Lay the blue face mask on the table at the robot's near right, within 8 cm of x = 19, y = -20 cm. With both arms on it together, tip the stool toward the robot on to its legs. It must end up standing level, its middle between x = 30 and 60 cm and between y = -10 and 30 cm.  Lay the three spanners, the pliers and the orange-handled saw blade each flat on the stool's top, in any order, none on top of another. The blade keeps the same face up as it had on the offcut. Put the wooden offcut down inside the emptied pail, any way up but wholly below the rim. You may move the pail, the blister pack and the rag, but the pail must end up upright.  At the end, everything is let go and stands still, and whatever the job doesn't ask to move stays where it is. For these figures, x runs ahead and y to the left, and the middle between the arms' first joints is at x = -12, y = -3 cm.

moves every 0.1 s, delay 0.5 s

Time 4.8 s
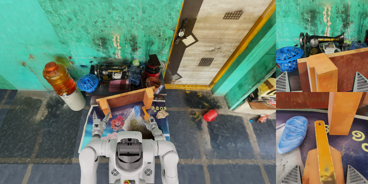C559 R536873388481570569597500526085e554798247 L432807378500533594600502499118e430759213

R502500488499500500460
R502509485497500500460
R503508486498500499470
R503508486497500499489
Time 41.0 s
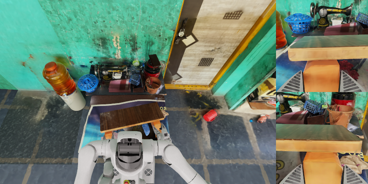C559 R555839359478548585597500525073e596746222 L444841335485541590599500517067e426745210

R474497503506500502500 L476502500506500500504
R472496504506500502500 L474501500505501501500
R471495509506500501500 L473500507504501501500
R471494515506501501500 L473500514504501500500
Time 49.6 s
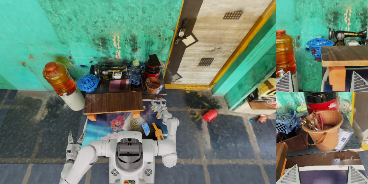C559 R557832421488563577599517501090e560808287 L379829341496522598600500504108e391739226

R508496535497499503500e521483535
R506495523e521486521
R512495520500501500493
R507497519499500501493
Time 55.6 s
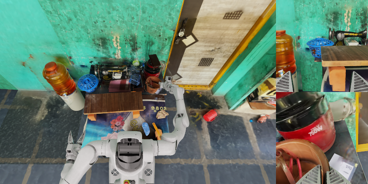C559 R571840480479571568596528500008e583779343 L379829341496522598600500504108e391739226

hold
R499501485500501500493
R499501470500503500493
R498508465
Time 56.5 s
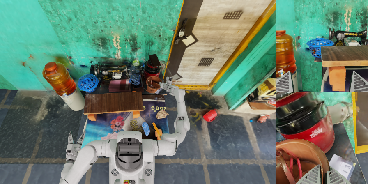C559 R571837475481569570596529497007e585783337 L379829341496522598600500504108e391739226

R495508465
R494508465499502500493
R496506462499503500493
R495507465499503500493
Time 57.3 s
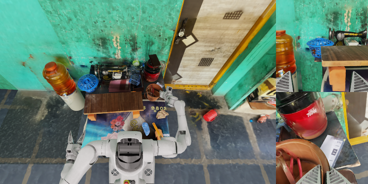C559 R571838447488570570595528488007e587797312 L379829341496522598600500504108e391739226

R499504468500503500493
R496506470499502501493
R498505479
R498509486
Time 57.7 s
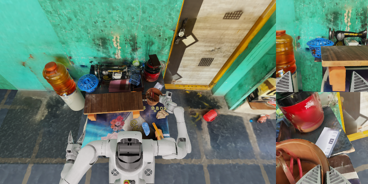C559 R569839434491571570595528484007e586800300 L379829341496522598600500504108e391739226

R499512490499501500493
R500512492
R498509494
R497509496
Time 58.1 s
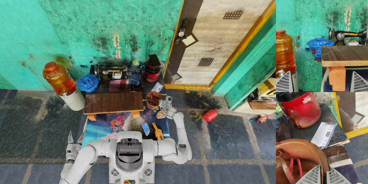C559 R569839425493570571594528481007e586801290 L379829341496522598600500504108e391739226

R497508498
R497508498
R498509498
R498509498
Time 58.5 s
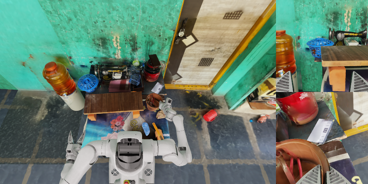C559 R570843422494571570594528480007e585802286 L379829341496522598600500504108e391739226

R498509498
R498507498e493503496
R498505498e494503497
R498503497
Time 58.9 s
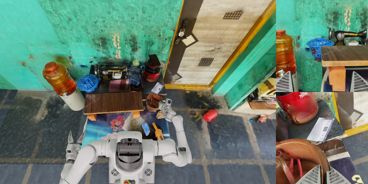C559 R570845422494570571594528480007e585802285 L379829341496522598600500504108e391739226

R500502498
R500502499
R500502499
R500502499
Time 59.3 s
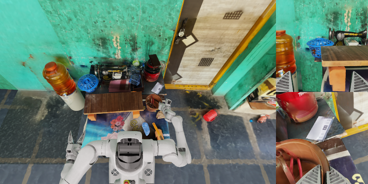C559 R569847421494571570594528480007e584802284 L379829341496522598600500504108e391739226

R500501499
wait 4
R500501499500501500538
R500501499500501500538
R501501499500500500527
R500500500500500500505
hold
hold
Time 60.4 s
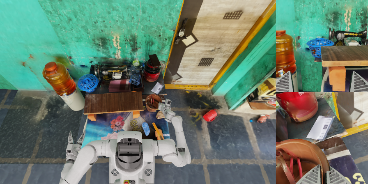C559 R569847421494571571594528480018e583803284 L379829341496522598600500504108e391739226

hold
R503477497
R506455494
R502457497500492497500
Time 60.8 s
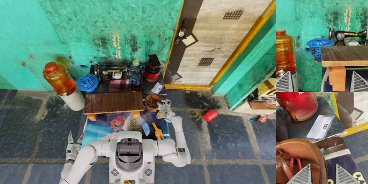C559 R569847421494571570594528480044e583803284 L379829341496522598600500504108e391739226

R498469499498485494500
R499481502497483493500e547469521
R500488505498483493500e548464519
R499493503497483492500
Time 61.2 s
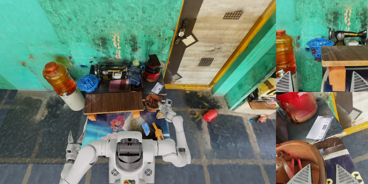C559 R570839419494571570593529479044e586801286 L379829341496522598600500504108e391739226

R498494502496483492500
R497492503497483493496e530462524
R499491505497483493500e530458522
R503491505497483493500
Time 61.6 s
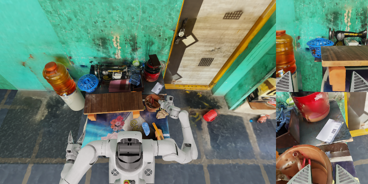C559 R568830419484574565598522500044e598793295 L379829341496522598600500504108e391739226

R502489506498483493500
R499489505497483493500e515463525
R498488506497484493500e514460525
R505480513500485493500
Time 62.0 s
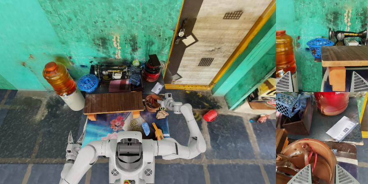C559 R564829419475579555596514524040e609780304 L379829341496522598600500504108e391739226

R501479513500484494500
R498483509499483494494
R497482510499484495494
R496480512499484495500
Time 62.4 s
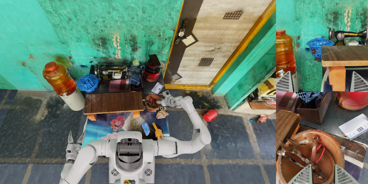C559 R562830418470585542588508547040e615768313 L379829341496522598600500504108e391739226

R495480512499483495500
R492479512500483495500
R492480512500483495500
R492483510499483495500
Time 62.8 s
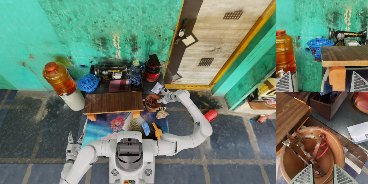C559 R562828418468589532576504565035e616760322 L379829341496522598600500504108e391739226

R492484510498483495500
R494487509500490498500
R496490507501497500500e499491505
R500498502e501494501
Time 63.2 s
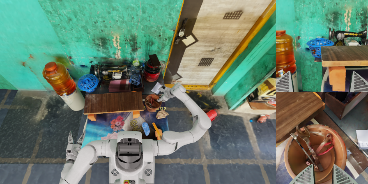C559 R560824420470594519556501583034e613753332 L379829341496522598600500504108e391739226

R501497503
R500498502
hold
hold
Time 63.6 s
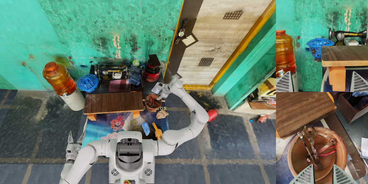C559 R558821421472595512542501591034e611749337 L379829341496522598600500504108e391739226

hold
hold
hold
R490512499500496500493
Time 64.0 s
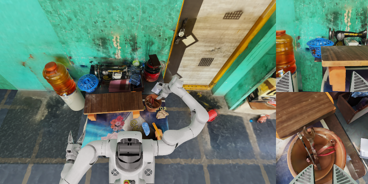C559 R558820422472595513543501590034e610749338 L379829341496522598600500504108e391739226

R481524498500492500493
R477530496500490500500
R478531496500490500500
R477531496500491500500
R478530497500491500500e492506506
R481531498500493500500e492506506
R484525504501496501500
R487525502
